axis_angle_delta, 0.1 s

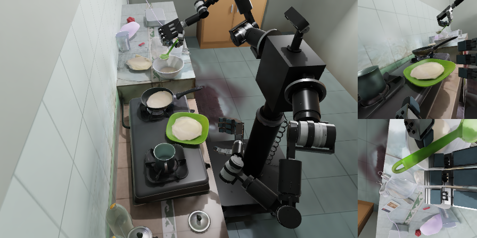R 473 -589 417, -24 -50 -83, -91 42 1, 6, tips -113 -72 125, -93 -90 117, -63 -99 111, -41 -118 108. L 305 179 270, 92 -30 -27, -21 -93 30, 114, tips -110 42 144, -162 175 129, -134 194 130, -107 213 121. Camera 599 1029 1310, -7 -70 -71, -99 10 0

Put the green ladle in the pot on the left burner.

right position: 0.6 0.3 0.3; rotation: -0.78 -0.17 0.60 2.6; gripper: 0.6; thumb: 0.0 0.0 0.0; index: -0.1 -0.1 0.0; middle: 0.0 0.0 0.1; ring: 0.0 0.0 0.0
left position: 0.0 0.0 0.0; thumb: 0.0 0.0 0.0; middle: 0.1 -0.1 0.0; ring: 0.0 -0.1 0.0
